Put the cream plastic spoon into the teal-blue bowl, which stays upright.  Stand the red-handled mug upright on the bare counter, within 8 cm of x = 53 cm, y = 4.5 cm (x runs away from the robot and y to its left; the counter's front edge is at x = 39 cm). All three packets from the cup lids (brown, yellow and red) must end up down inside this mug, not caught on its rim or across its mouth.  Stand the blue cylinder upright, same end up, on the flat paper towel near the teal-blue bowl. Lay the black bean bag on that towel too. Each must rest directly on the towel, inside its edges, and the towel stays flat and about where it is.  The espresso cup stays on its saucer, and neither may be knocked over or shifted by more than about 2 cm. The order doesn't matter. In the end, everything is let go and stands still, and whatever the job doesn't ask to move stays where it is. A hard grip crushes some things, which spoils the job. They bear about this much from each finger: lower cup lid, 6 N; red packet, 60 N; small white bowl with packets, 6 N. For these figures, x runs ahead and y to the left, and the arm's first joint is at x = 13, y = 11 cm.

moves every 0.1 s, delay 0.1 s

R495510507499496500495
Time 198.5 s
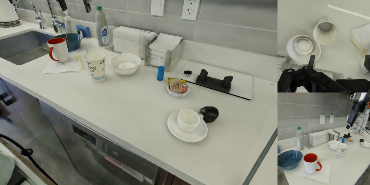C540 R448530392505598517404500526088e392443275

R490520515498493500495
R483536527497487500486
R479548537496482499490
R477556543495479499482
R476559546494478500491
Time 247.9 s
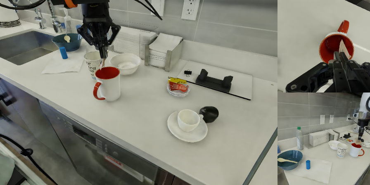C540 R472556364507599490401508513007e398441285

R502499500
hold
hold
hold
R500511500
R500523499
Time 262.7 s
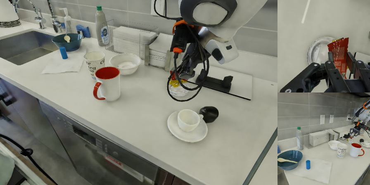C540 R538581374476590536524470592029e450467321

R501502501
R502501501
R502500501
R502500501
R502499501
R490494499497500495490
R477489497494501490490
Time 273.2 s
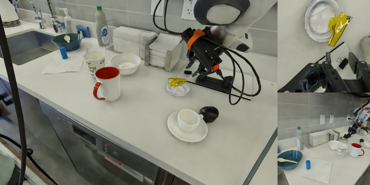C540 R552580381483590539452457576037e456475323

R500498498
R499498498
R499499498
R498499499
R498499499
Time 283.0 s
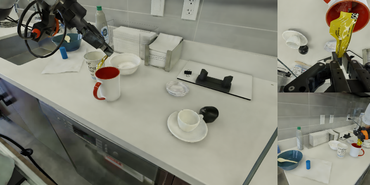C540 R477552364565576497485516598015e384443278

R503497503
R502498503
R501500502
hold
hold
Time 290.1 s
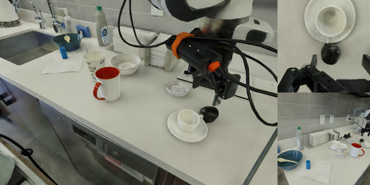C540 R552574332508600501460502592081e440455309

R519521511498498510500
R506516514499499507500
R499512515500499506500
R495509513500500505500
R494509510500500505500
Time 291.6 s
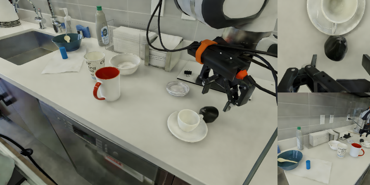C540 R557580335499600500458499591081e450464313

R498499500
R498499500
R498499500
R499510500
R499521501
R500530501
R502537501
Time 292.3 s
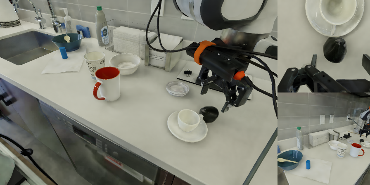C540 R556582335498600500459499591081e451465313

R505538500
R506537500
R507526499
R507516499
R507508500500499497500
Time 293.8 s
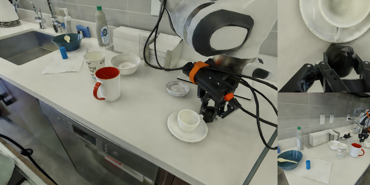C540 R557594335500600500458500591046e455470315

R500500500500500500460
R503485501500500500460
R506470503
R508456504
R507446504
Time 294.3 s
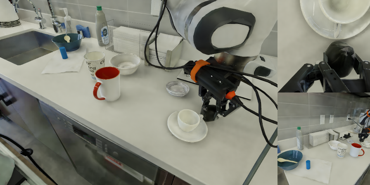C540 R559591336501600501458500591046e455469315

R502456501
R498470498
R495484496498501502490
R495493495497501503490
R495495495497500503490
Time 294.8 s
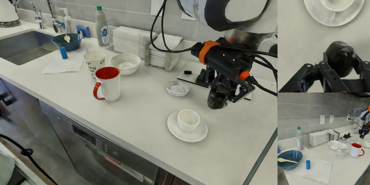C540 R561581338501600502458498591046e453466314

R497494496497500502490
R499494498
R499496500
R499497501
hold
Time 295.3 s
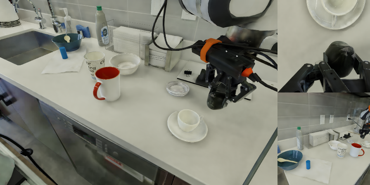C540 R560580336499600500457500590046e453466314

hold
hold
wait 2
R488494506500498500490
R476487513500496500490
R458477523501493500490
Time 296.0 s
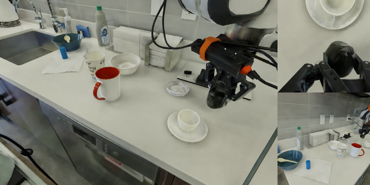C540 R559578338499600499457500590046e450464314

R444469529501491500490
R434464532501490500490
R429462532501489500490
R427463531501489500490
R427464530501489500490
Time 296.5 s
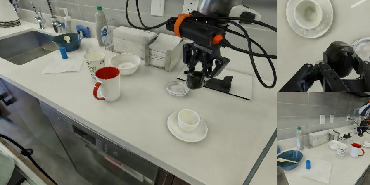C540 R542567349499600499447501585046e438455312

R428468530501489500490
R428470531502489500490
R428476532502489500490
R427480532501489499490
R427488532501489499490
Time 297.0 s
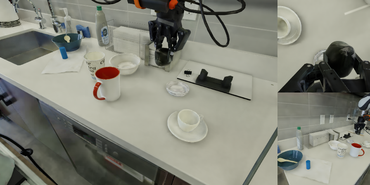C540 R517555363499600499435500576046e422446306

R427493533501488499490
R428498533501488499490
R429502533501489499490
R431504534501489499490
R433504535501489498490
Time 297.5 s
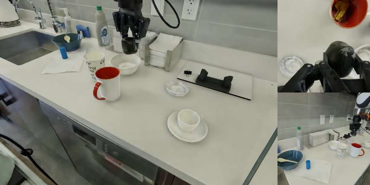C540 R489553377498600498425500566046e410443300

R434505536502489498490
R435505538503489498490
R436505539503489498490
R436505540503489498490
R435505541504489499490
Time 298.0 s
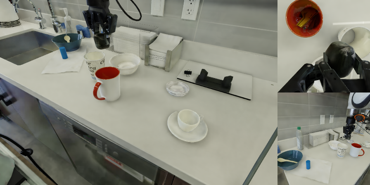C540 R463554390499600497416501554046e404442299

R435505541504489499490
R434506542504490500490
R434506543504490500490
R434507545504490501490
R434508547503490502490
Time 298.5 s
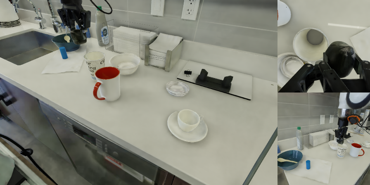C540 R437555403501600497409502541046e401442301

R434509550503490502490
R434510552503490502490
R436520552503489502490
R439530550502489502490
R455550542502489502490
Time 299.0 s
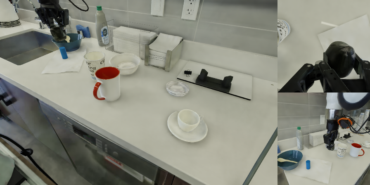C540 R412557416501600498404502527046e400444308

R469566535502489502490
R485577526502490502490
R493580519501490502490
R496568514501491502490
R497554511502492502490
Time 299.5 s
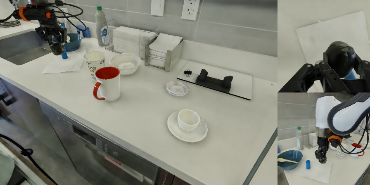C540 R402579423502600498401502515046e404449324

R498538511503494502490
R498528510503496502490
R498517510503497502490
R498511509503497501490
R498506509503497501490
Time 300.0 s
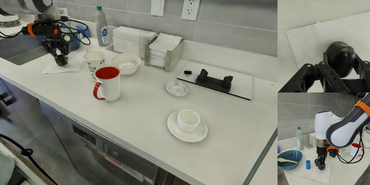C540 R402592424501600497401501512046e407453332

R498504509503497501490
R498504509503498501490
R498504509503498501490
R499504507502498501538
R499504505501498501538
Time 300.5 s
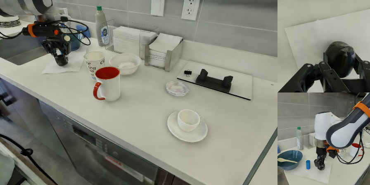C540 R402592425501600499401501511046e407454333

R500503503501499501538
R500501503501499501532
R500500501500500501523
R499500500500500501514
R499500499500500501505
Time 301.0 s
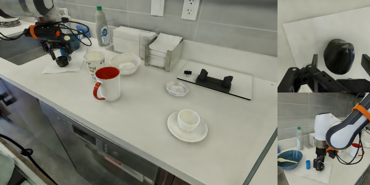C540 R402593426500600500400500509082e407454334

hold
hold
hold
hold
hold
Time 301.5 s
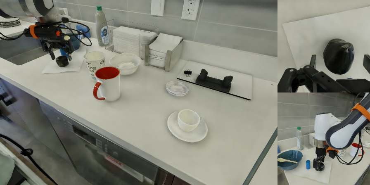C540 R402593426500600500400500509084e407454334

hold
hold
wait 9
R500488500
R500476500
R501458500
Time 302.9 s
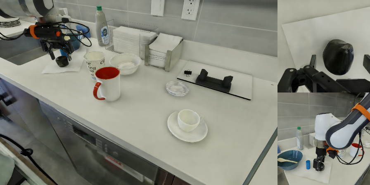C540 R401593426499600500400499509084e407454333

R502443498
R502433496
R502429494
R501436494497500498500
R501445493497500499500
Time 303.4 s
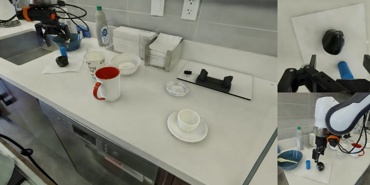C540 R401574428499600502400499509084e404449324

R501464494
R501480494
R501491495
R501495495
R501496496
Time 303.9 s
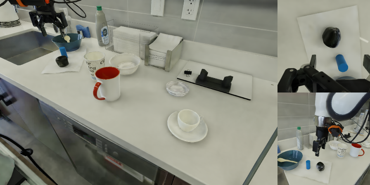C540 R401564427499600502400499509084e402446318

R501496496
R500495498
R500495499
R500497500
hold
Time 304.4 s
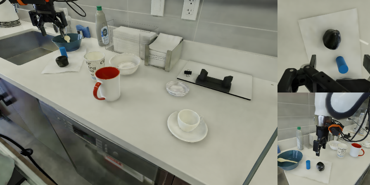C540 R402563426499600499400499509084e402446318

hold
hold
hold
hold
hold
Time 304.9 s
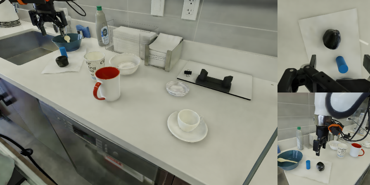C540 R402563426499600499400499509084e402446318

hold
hold
hold
hold
hold
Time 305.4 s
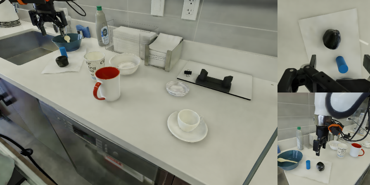C540 R402563426499600499400499509084e402446318

hold
hold
hold
hold
hold
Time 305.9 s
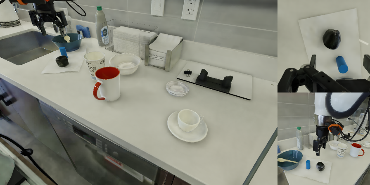C540 R402563426499600499400499509084e402446318

done
